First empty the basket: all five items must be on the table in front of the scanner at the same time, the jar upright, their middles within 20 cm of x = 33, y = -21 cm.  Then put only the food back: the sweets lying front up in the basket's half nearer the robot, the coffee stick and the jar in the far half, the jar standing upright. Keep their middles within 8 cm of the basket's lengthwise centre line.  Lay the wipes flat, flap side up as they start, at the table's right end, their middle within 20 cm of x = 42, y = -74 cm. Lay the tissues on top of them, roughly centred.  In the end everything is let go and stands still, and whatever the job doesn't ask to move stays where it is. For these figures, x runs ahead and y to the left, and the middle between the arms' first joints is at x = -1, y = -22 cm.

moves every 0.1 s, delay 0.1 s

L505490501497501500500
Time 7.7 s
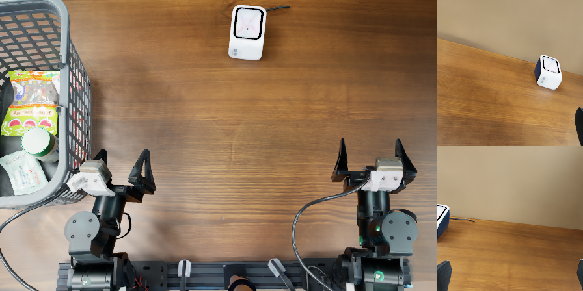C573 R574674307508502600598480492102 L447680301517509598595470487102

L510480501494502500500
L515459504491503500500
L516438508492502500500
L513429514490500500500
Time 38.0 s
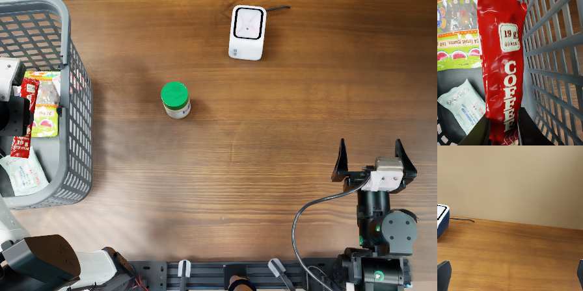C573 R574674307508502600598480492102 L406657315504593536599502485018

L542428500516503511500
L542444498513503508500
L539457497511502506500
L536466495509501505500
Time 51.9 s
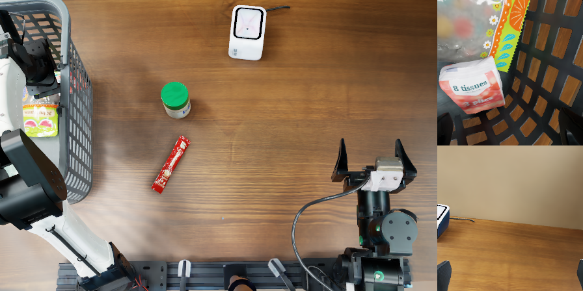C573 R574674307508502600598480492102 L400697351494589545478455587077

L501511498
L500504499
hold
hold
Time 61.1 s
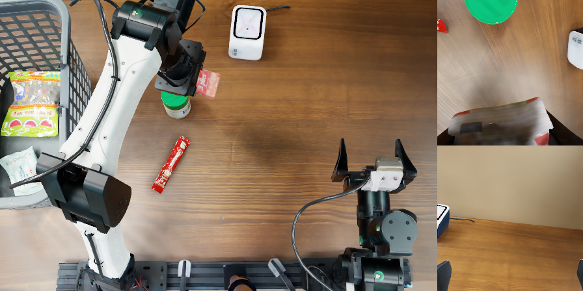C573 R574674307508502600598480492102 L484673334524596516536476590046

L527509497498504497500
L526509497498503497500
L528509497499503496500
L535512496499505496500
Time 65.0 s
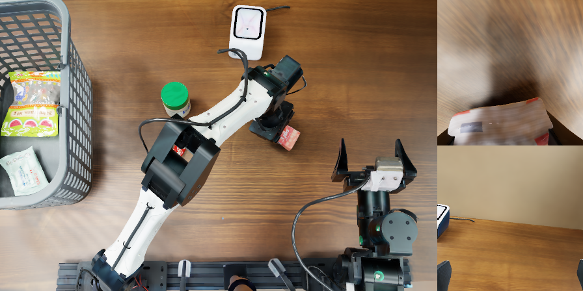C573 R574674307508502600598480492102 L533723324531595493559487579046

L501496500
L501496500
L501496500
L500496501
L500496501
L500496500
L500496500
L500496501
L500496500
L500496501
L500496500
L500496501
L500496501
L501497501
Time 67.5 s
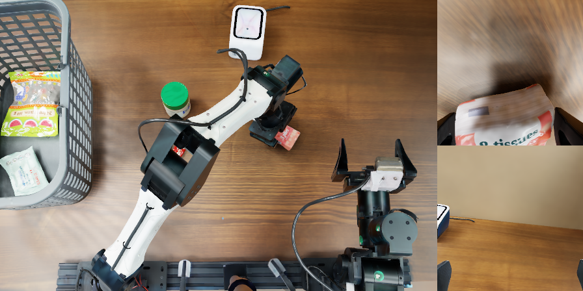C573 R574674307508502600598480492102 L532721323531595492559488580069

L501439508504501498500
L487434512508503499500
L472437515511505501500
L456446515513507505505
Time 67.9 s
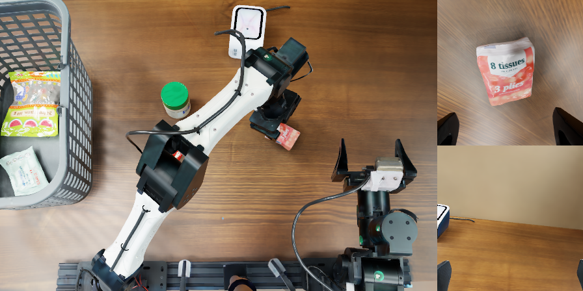C573 R574674307508502600598480492102 L531703322530595491561488579069

L445453520515508507505
L439458521516509509506
L437461518516511510500
L436464516515511511505
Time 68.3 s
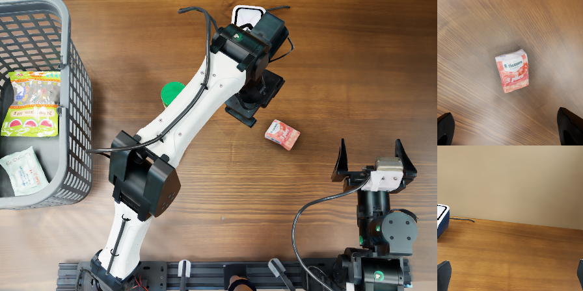C573 R574674307508502600598480492102 L515684326526596503566480573076

L435468514514511513500
L433470513514511514505
L433470513514512514500
L431470511514512514505
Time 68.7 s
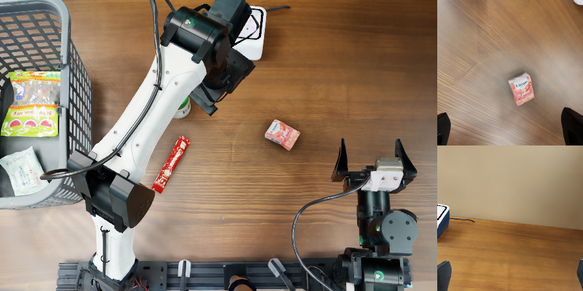C573 R574674307508502600598480492102 L496670330519597516573475563082

L431470510513511515500
L431472508512511516506
L431472507512511516500
L439476507511511515505
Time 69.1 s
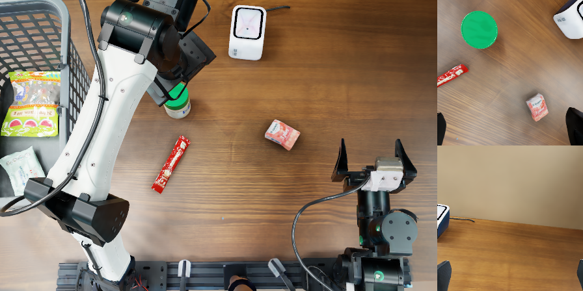C573 R574674307508502600598480492102 L476657332511595529581474553089

L446479505508510514500
L452484504506509513500
L465491506504507510500
L464489506505506510500
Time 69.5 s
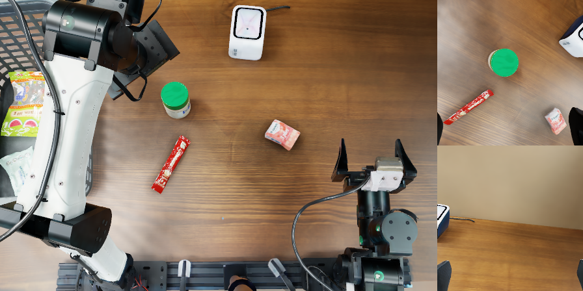C573 R574674307508502600598480492102 L460648332505592538587478544093

L461485505505506510500
L454482505506506510500
L463486504505505509500
L463489503504506509507
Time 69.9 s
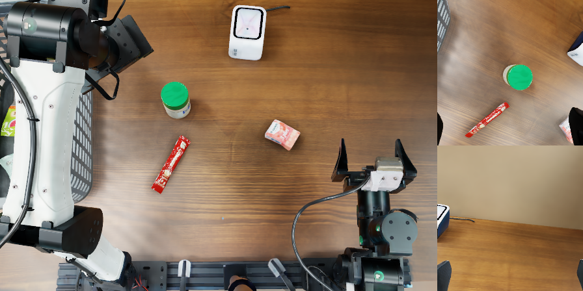C573 R574674307508502600598480492102 L449643333500590543590481540093

L461490503504506510507
L453489504504506510500
L464491505503506509500
L464493505503507508500
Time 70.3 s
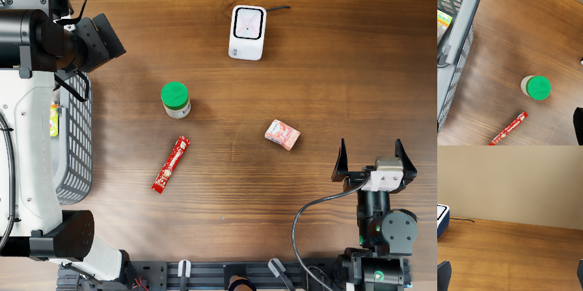C573 R574674307508502600598480492102 L437640333495589546592486536099

L461495505502507509500
L454496505502506509500
L465497505501506507500
L466500506501508507500
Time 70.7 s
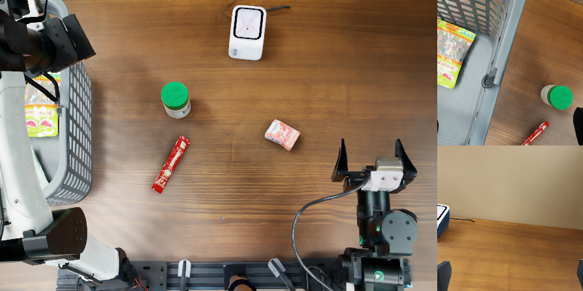C573 R574674307508502600598480492102 L425638332490587548594493533099

L463504508500508507500
L455508507499508508500
L465511507498507507500
L467519509496508506500
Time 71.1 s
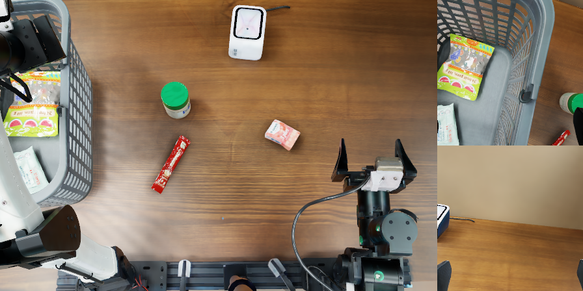C573 R574674307508502600598480492102 L413635332486585551596498529099

L465527510493509506500
L458532510492509506500
L466532510492508505500
L470541512490508504500
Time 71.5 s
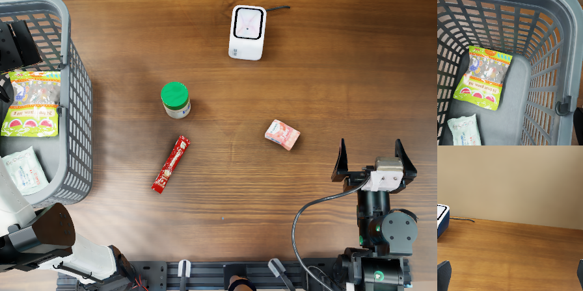C573 R574674307508502600598480492102 L402637333482583552597506524099

L471546514489509504500
L467552514488509504500
L473547511489508502500
L477549511489508502500
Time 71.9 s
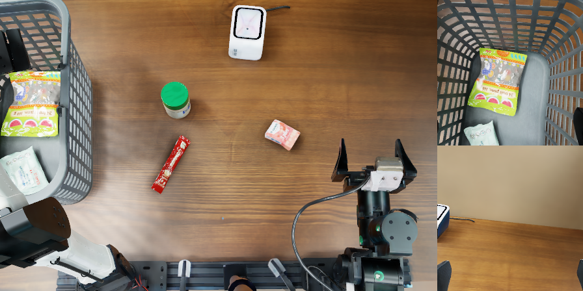C573 R574674307508502600598480492102 L394646336480586548598513516099

L479552513490508503500
L478559514488509503500
L482554509488507502500
L483555509488506502500
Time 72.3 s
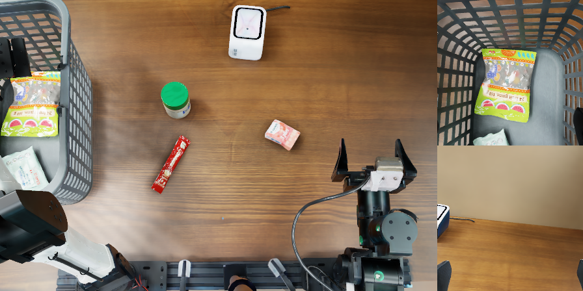C573 R574674307508502600598480492102 L390655340481587546598517509099

L483555510488506503500
L482562512487507504500
L485556508487505503500
L488558506487505503500
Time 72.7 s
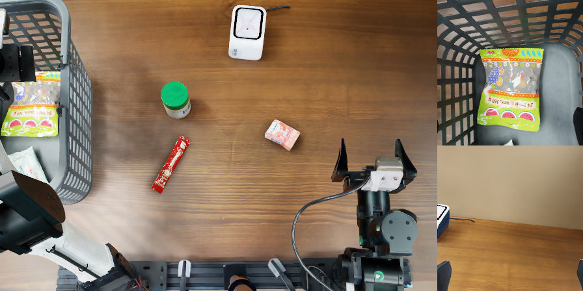C573 R574674307508502600598480492102 L387667345480589540598522500099

L490554507489505503500
L491556507489505503500
L493549503489504501500
L495546502490504501500
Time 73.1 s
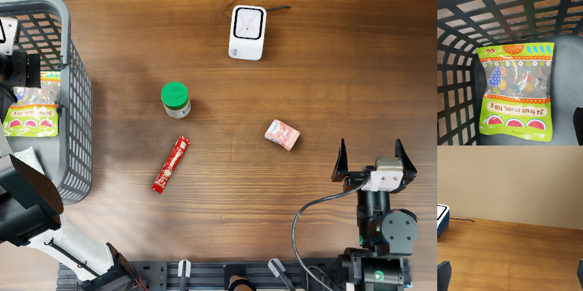C573 R574674307508502600598480492102 L385677347478590537597525496099

L497541502492503501500
L498542502493503500500
L499542501492503500500
L499540500492502499500
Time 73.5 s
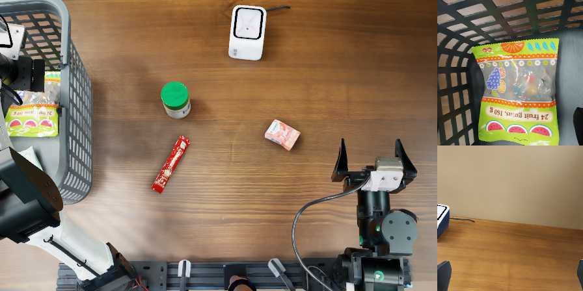C573 R574674307508502600598480492102 L384681347477590536596527494099

L499535500492502499500
L499533500493501499500
L499533500494501499500
L500535500494501499500
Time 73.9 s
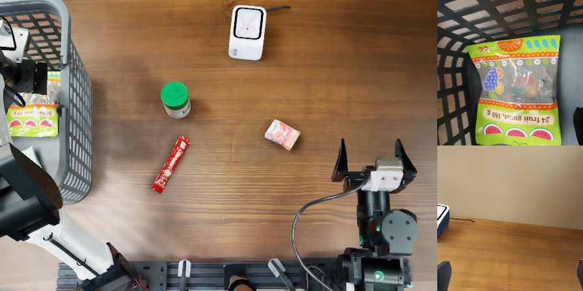C573 R574674307508502600598480492102 L384684348477591535596527493099

L500536499493501499500
L500533499493501499500
L500531499494501499500
L500529499494501499500
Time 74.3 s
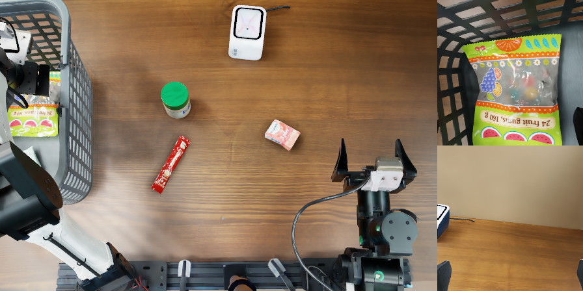C573 R574674307508502600598480492102 L384686348477591535596527492099

L500527498494501499500
L500526499494501499500
L500526499494501499500
L500522498495501499500
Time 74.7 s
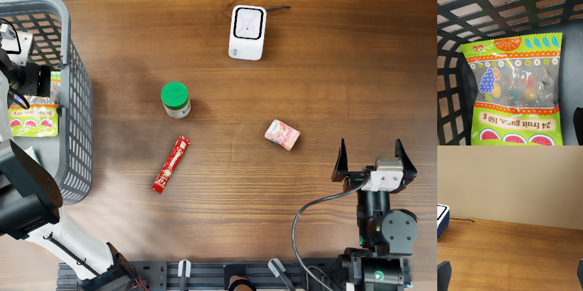C573 R574674307508502600598480492102 L384689348477591534596527492099

L500514498497501499500
L499504500
hold
hold
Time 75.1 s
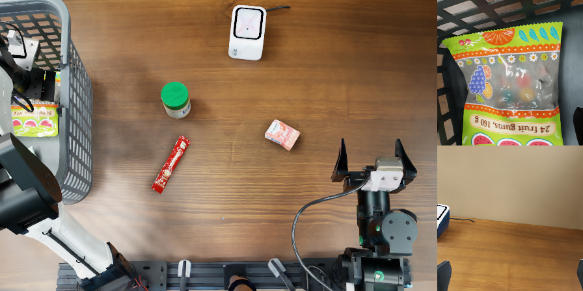C573 R574674307508502600598480492102 L385693347479593531596525490099

hold
L500511501500499500500
L501523502500498500500
L504533498
L505536496497498499500
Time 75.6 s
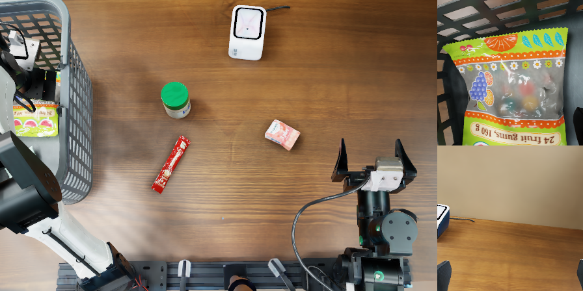C573 R574674307508502600598480492102 L384697349477592532596527490099

L505526496498498499500
L503519497
L502516498
L502513498
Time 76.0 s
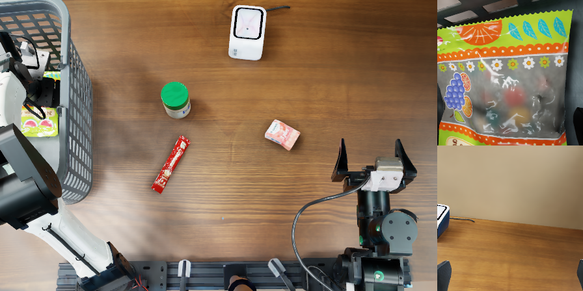C573 R574674307508502600598480492102 L385705348477592531596527490099

L502511497
L502508498
L502506499
L502506498
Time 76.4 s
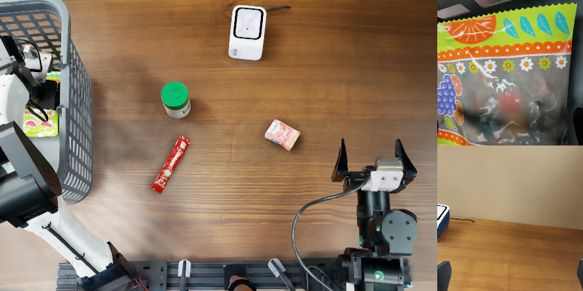C573 R574674307508502600598480492102 L385708348477592531596527490099

L502505498499498499495
L502503498499498499495
L502502499500498499490
L502501499500498499490
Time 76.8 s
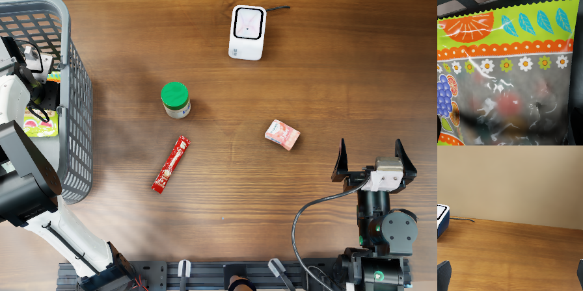C573 R574674307508502600598480492102 L385709348477593530596527490093

L502501499500498499493
hold
L501501498
hold
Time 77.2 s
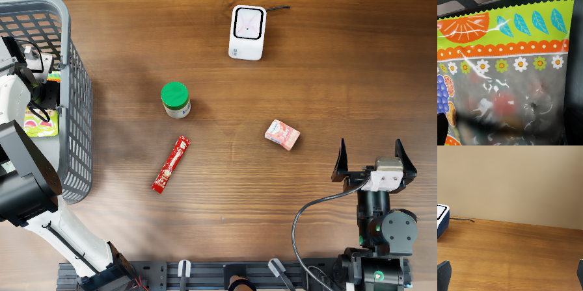C573 R574674307508502600598480492102 L385709348478593530596526492085

hold
L502499500500500500495
L504499500500500500495
L504499500500501500490
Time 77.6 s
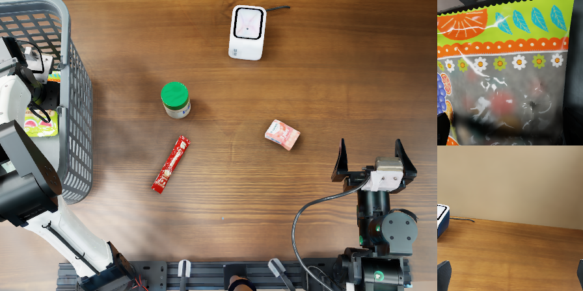C573 R574674307508502600598480492102 L385710348478593530596526492081

L503499500500501500490
L501499499500500500490
L500499499500500500490
L500499499501500500490
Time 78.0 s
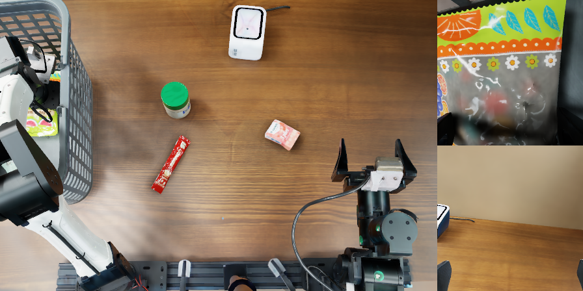C573 R574674307508502600598480492102 L386710348476593529596527492072

L500499499501500499490
L501500500501500498490
L500501500501500498491
L500501500501500498493
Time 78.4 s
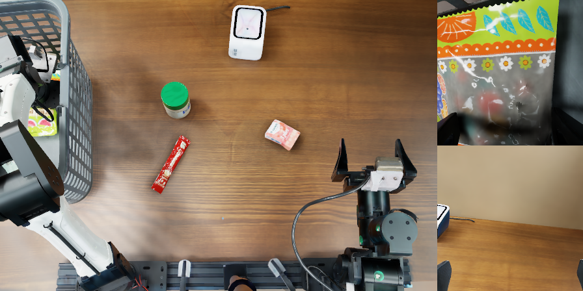C573 R574674307508502600598480492102 L387709348475592529596528491065

L500502499501500498494
L499502499501500498495
L499502499501500498495
L499502499501500498506
L499502499
L500502499
L500502499
L500502499
L499502499
L499502499
L500502499
L499502499
L499502499
L499502499
L499501499
L500500499
L499499499
L499497499
L499496499
L499495499
L499494499
L499493500
L499493500
L499493500
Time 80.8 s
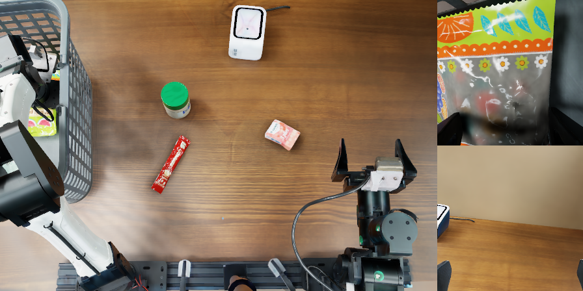C573 R574674307508502600598480492102 L387709348475592529596528491062

L499493501502500498505
L499493500
L499493500
L498493501
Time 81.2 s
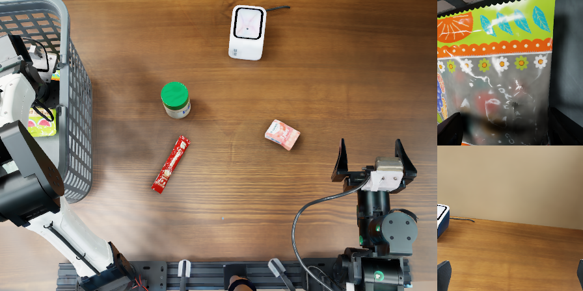C573 R574674307508502600598480492102 L387709348475593529596528491061

L498493501
L498493501502500498505
L497493501
L497493501502500499505
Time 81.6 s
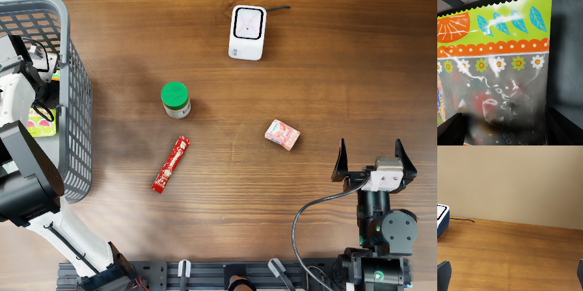C573 R574674307508502600598480492102 L387709348476593529596527491058

L497493501
L497494502
L497494502
L497494502
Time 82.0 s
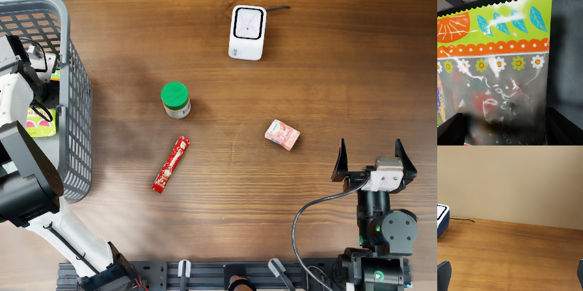C573 R574674307508502600598480492102 L387709348478593529596525491058

L498494502
L498495502
L498495502
L498495502
L498495502
L498495501
L498495502
L498495502
L498495502
L499496502
L499496502
L499485502
L499473502
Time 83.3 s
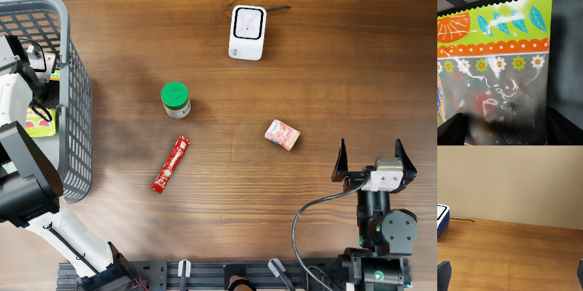C573 R574674307508502600598480492102 L387708348479593529596525491058

L500455501
L502443499
L507437493503499501500
L512436488504499501500
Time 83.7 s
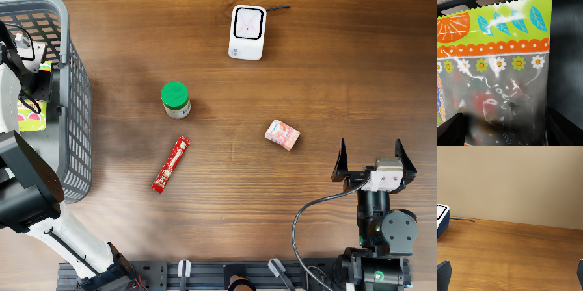C573 R574674307508502600598480492102 L387694347478593529596525491058

L518439481505499501500
L521441479505498501500
L523444477505499501500
L525445479505499502500
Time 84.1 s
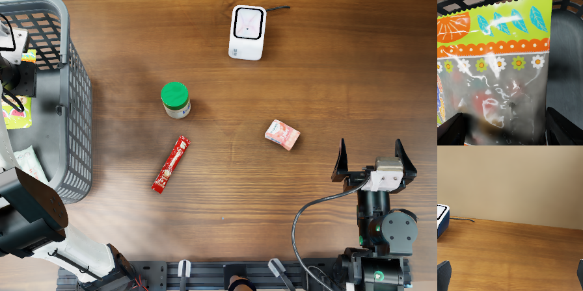C573 R574674307508502600598480492102 L391671339476591534596527494058

L527446481505502503500
L527445483505503505500
L530447486504505507500
L534448489504506508500
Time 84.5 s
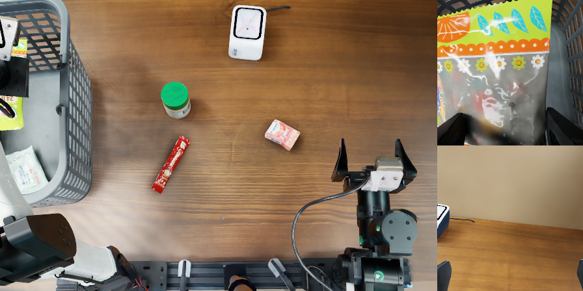C573 R574674307508502600598480492102 L399649331474587541595531494058

L543457491503508508500
L549464492503509508500
L548478494501508507500
L543487496500506506500
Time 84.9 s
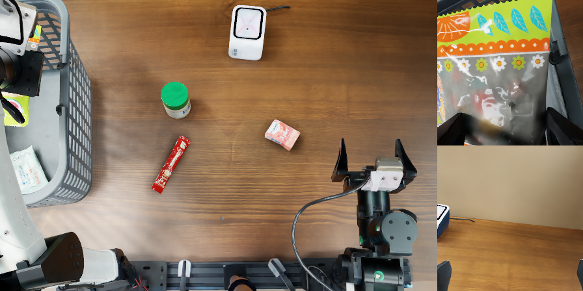C573 R574674307508502600598480492102 L415632327472582550590540485058

L539495497499504505500
L526501500498501503500
L527503500498501503500
L531504500498502504500
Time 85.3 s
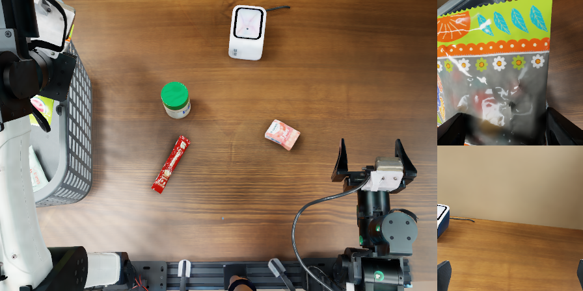C573 R574674307508502600598480492102 L428627325473580554587544478058

L541505499498505504500
L529505500499502503500
L528507499499502503500
L531510498498502503500
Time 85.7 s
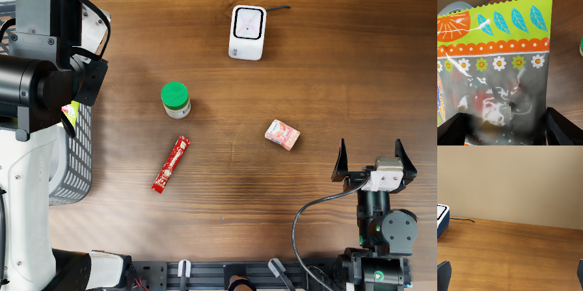C573 R574674307508502600598480492102 L440626324476579556584546472058

L540514498497504504500
L529516499496502503500
L527521499496501504500
L530527498494501505500
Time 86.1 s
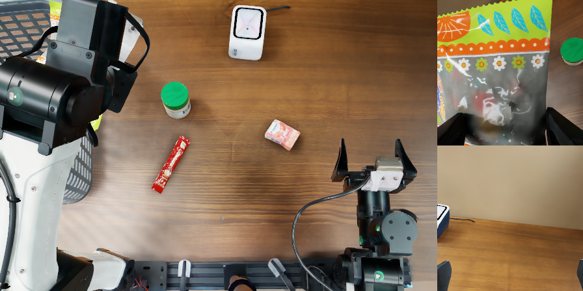C573 R574674307508502600598480492102 L451626322479578560582547468058

L539530497494503504500
L529525499495501504500
L527529499495500504500
L530532499495500505500
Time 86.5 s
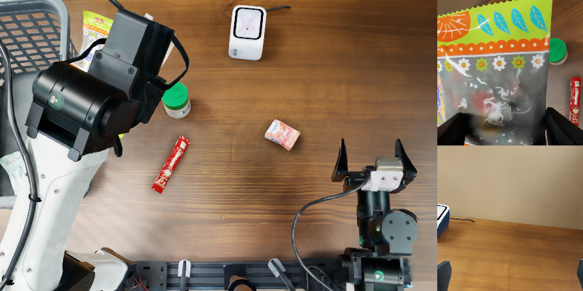C573 R574674307508502600598480492102 L463630320483579559580546462058

L537538497494502504500
L527531499495501504500
L525535498495500504500
L527540497494500504500
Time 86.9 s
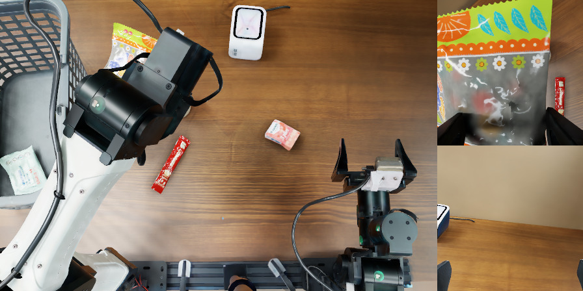C573 R574674307508502600598480492102 L471635318486580558579545458058

L532546494493501505500
L523537496494500505500
L522540495494500504500
L524545495494500504500
